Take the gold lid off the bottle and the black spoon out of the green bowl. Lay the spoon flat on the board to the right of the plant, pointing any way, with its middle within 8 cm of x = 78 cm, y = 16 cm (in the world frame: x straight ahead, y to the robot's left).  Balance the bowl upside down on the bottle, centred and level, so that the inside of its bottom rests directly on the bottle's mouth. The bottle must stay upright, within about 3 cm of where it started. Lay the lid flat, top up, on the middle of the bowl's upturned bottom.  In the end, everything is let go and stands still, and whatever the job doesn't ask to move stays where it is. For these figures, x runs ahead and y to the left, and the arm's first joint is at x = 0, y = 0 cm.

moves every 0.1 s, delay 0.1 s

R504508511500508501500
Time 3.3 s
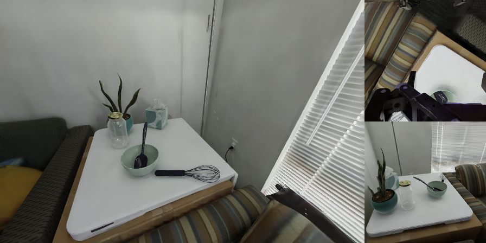C527 R429502280499600497419502558087e368419182

R508515521501516503500
R512522531501523504500
R514526537501527505500
R516526541501528506500
R516524543501529506500
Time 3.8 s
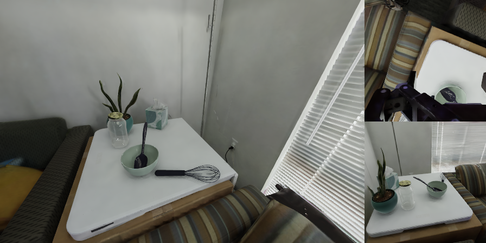C527 R432511289495600500438497578087e373417191

R517523544501529506500
R517522544501529506500
R516522544501529506500
R516522543501529505500
R516523543501529505500
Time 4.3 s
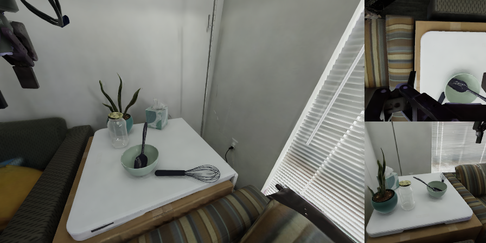C527 R437519301490599504466493594087e381415204

R516523543501529506500
R516523543501529506500
R516523544501529506500
R516524544501529506500
R516524544502529506500
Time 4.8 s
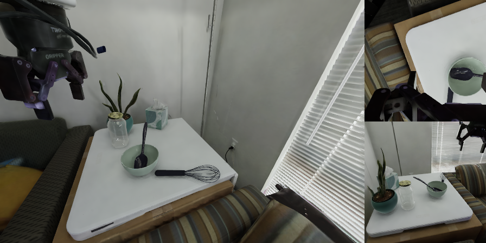C527 R443530316486599510505490599087e391416218

R516524544502529506500
R516524544502529506500
R516524544502529506500
R516524544502529506500
R515524544502529506500
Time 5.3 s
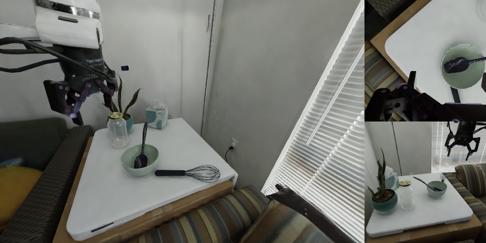C527 R448538328486598517537489592087e398420229

R515524545502529506500
R514524546502529507500
R514524546502529507500
R514525546502529506500
R514526546502529506500
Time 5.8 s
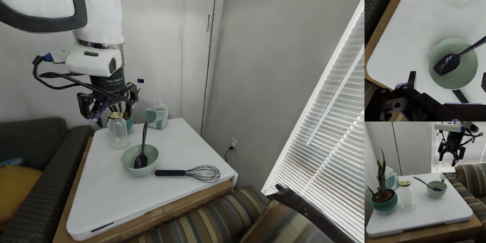C527 R453547341487596524567491574087e405426240

R514526545502529506500
R515527544502529506500
R516528543502529505500
R516528543502529505500
R515528541502528505500
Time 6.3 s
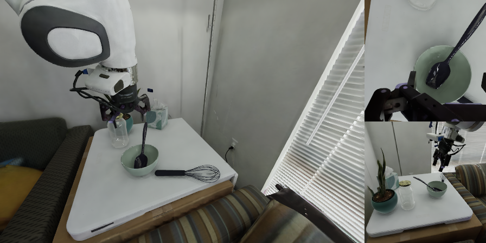C527 R458558354491595529589495546087e410434251

R513526538502526505500
R511522532502522504500
R509519526502517503500
R507516521501513502500
R505514518501510502500
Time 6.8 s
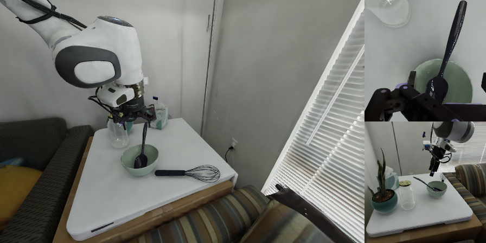C527 R461567363494594532598498521087e411443260

R505511515501509502500
R504509514501508501500
R504508512501507501500
R503508512501507501500
R503508512501506501500
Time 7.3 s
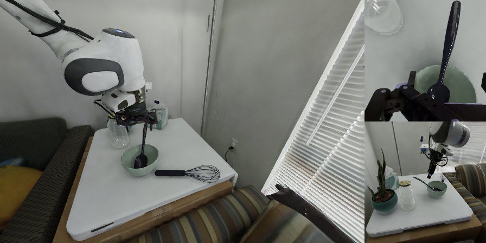C527 R461571366495594533599500515087e412446263

R503506510501506501500
R503504509501504500500
R502501508501503500500
R502500507501503500500
R502499506
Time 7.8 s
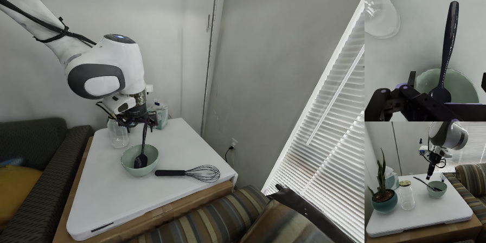C527 R462572367496594533599500512087e412448264

R502499506
R501499505
R500500503
hold
hold
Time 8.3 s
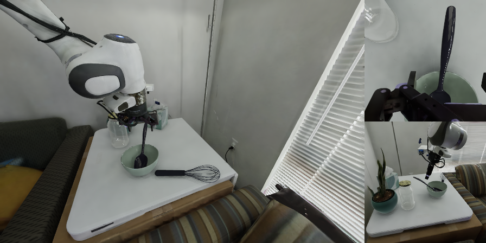C527 R462572368497594534599500510087e411448265

hold
hold
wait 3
R500512505500501500464
R500521508500502500464
R501528511500503500468
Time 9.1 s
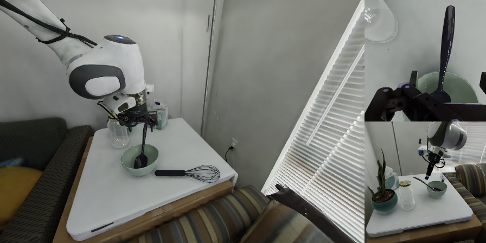C527 R462574368497594534600500509075e411450266

R501530512500503500477
R501526512501503500487
R501520511501502500485
R501515509501501501490
R501511508501501501492
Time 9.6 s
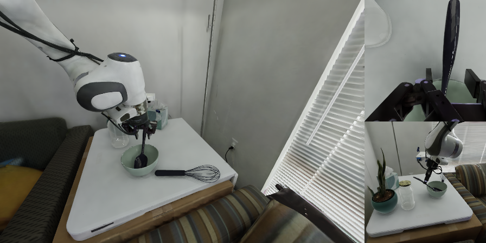C527 R462584371498594534600500506041e412456270

R500509508
R500509507
R499509507
R498509507
R498507506
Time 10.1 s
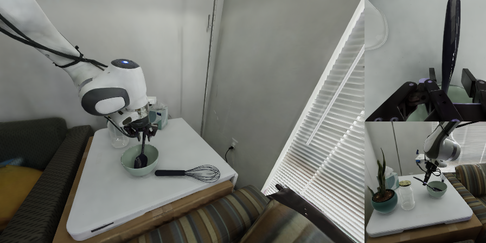C527 R463587373498594534600500506041e413459271

R498504505
R498502504
R498500504
R498500503
R498500502
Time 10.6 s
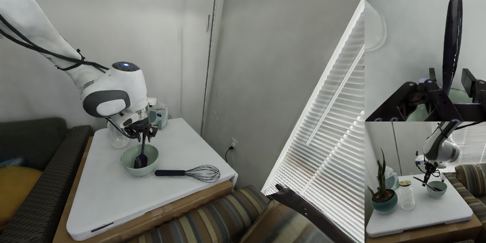C527 R462587374498594534600500506041e413460272

hold
hold
hold
hold
hold
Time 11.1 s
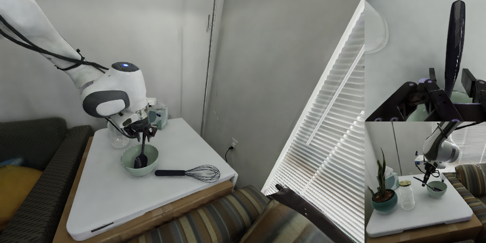C527 R462588374498594535600500505041e413461272

hold
hold
hold
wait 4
R500500500500500499460
R500500500500500499460
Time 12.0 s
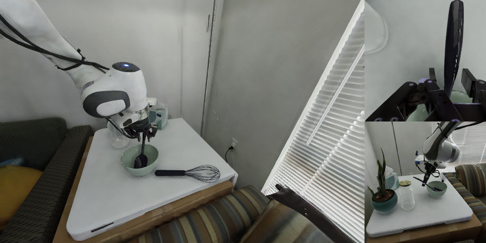C527 R462588374498594535600501505037e414461272

R500500500499500500462
R500500499499499500472
R500500499499499500481
R500500499499499500484
R500500499499499500484
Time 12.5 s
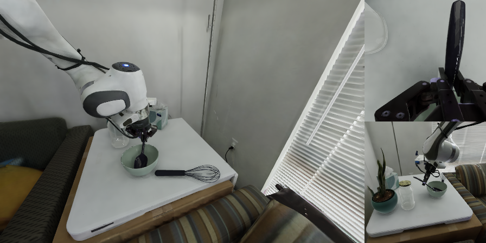C527 R462587374498594535600501505015e414461272

R500500499499499500484
hold
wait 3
R501483500
R500465500
R500451500500497499490
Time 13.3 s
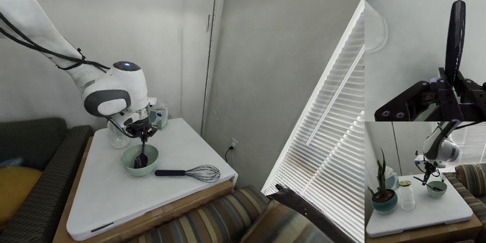C527 R463586374498594534600500506015e413459271

R498441499500494498490
R498448498499487497490
R498460496498481496490
R499472495498477495490
R502479498498475494490
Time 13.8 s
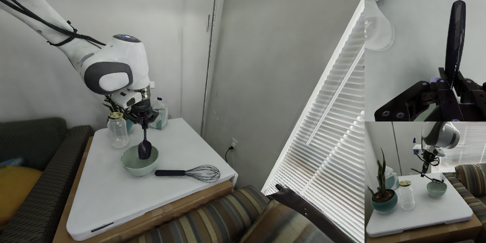C527 R464569376497595532596494527015e412453268

R505483501498474494490
R507484505499474494490
R509487509499474494490
R510491513499473495490
R511497516499473495490
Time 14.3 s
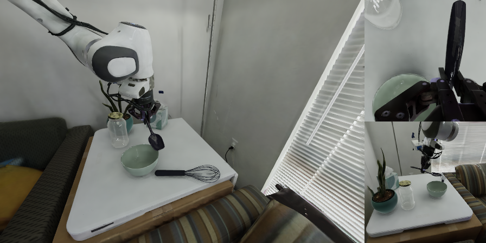C527 R467563377495596527581488557015e414454268

R512502518500473495490
R513507520500473495490
R512510520500473495490
R509512521500473495490
R506514521500473495490
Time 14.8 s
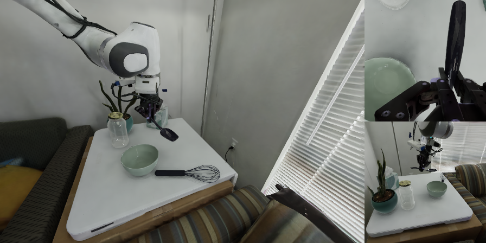C527 R471566381495597522556485582015e417461270

R502516519501473495490
R499517517501473495490
R496517513500474495490
R494516511500474495490
R492515509500473495490
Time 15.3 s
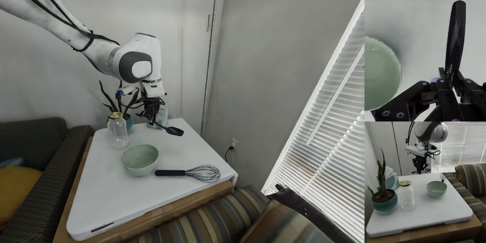C527 R469572385496598518524484596015e418469273

R490514508500473495490
R489514506500473495490
R488513505500473495490
R487513505500473495490
R487513506500473495490
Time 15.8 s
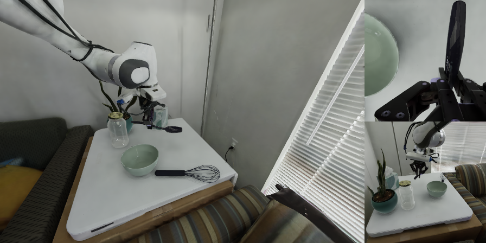C527 R466577385498599514493486599015e418472274

R487514506500473494490
R488515506501473494490
R488515507501473494490
R488516506501472494490
R489516506501472494490
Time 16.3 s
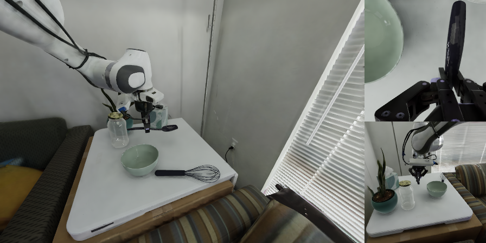C527 R462583385501599510456491589015e417475276

R489516506501472494490
R489516506502473494490
R489517506502473494490
R489517505501473494490
R489518503501472494490
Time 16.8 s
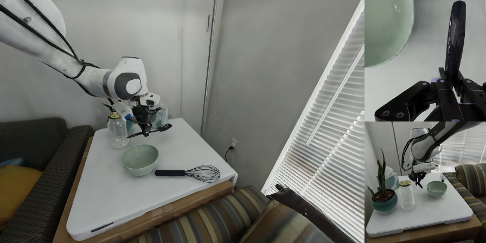C527 R460590385506599509428498570015e417478277

R489523503501478496490
R489526503502484497490
R490526504503489498490
R491523504503492499490
R493518505503495500490
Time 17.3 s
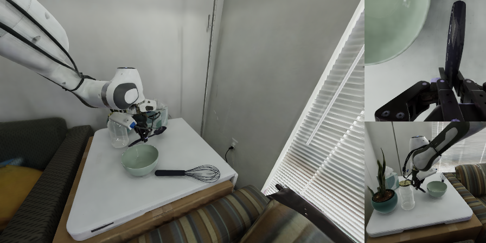C527 R458599385509599509418502557015e417482278

R494514505503496500490
R496510507503497500490
R497508508503498500490
R497508509503498500490
R497509509504499500490
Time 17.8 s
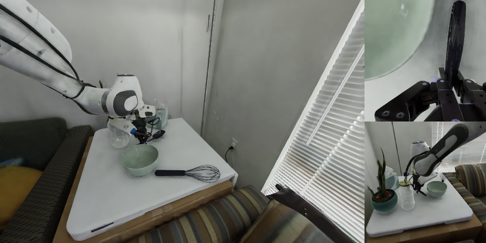C527 R457603384508599509417502555015e417485278

R497509509504499500490
R498507509503499500490
R498504509503499500490
R498501510503499500490
R498500509503499500490
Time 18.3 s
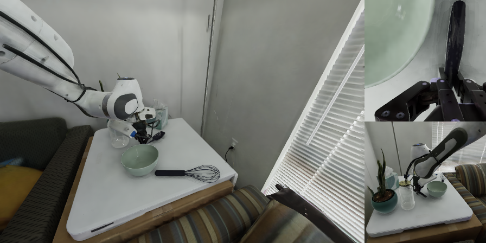C527 R457606384508599510417502555015e417487279

R497500508503499500490
R497500508503499500490
R497500507503499500490
R498500505
R499500503
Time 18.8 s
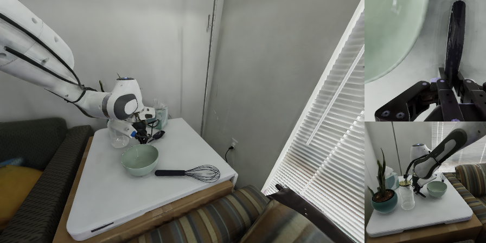C527 R457606386509599512416501555015e416487279

hold
hold
hold
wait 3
R500500499500500501516
R500500499500500501516
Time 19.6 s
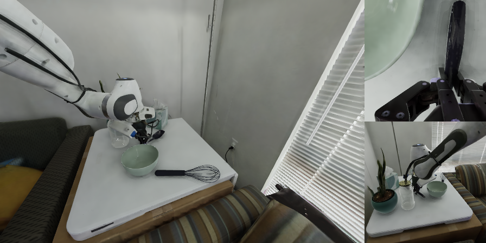C527 R457606386508599512416500555015e416488279

R500500499500500500516
R500500499499500500508
hold
hold
hold
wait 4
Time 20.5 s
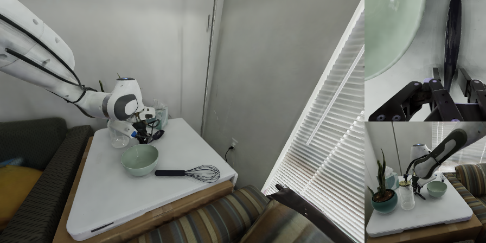C527 R457606386508599512416500555031e417487279

R499477500
R499455500
R499433499499498500500
R499419495498497501500
R496414490496495502506
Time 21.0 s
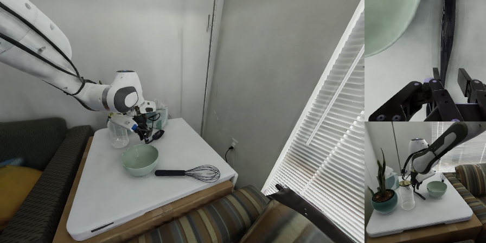C527 R458590390509599513415501553032e416480277

R494415485495493503506
R485421484494492504519
R477426485494492505514
R459438489494491505530
R446448493494491504523
